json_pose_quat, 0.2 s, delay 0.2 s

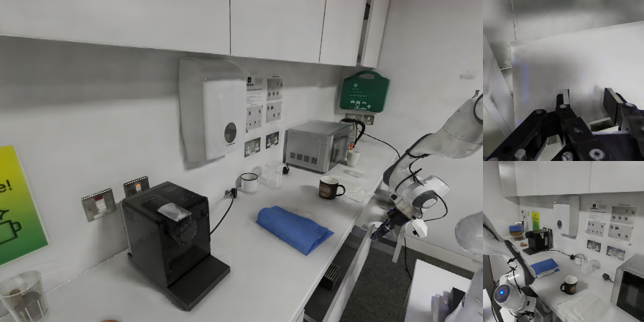R 324 -243 -79, 47 21 -86, -1 97 24, 41. Camera 230 783 594, 60 -72 -35, -76 -64 0
{"arm": {"position": [0.324, -0.243, -0.079], "rotation": [0.239, 0.026, 0.964, 0.116], "gripper": 0.041}}

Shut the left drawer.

{"arm": {"position": [0.376, -0.245, -0.081], "rotation": [0.284, 0.030, 0.951, 0.119], "gripper": 0.040}}
